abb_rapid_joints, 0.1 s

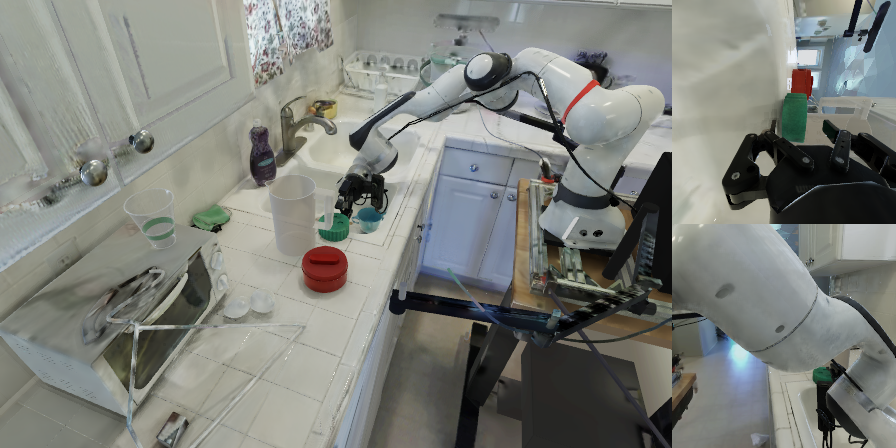R joints -42 81 40 -79 36 113 -48, 638 120 29, 3 99 -16, 0 16 99, 82. Camera 321 1041 780, 26 -74 -62, -94 -33 0
MoveAbsJ [-41.6,80.7,39.6,-79.2,36.3,113.2,-47.9], vmax, fine, tool0;
g_MoveTo 82.2;

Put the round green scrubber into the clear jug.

MoveAbsJ [-41.6,80.3,39.6,-79.9,36.3,113.9,-48.0], vmax, fine, tool0;
g_MoveTo 41.1;
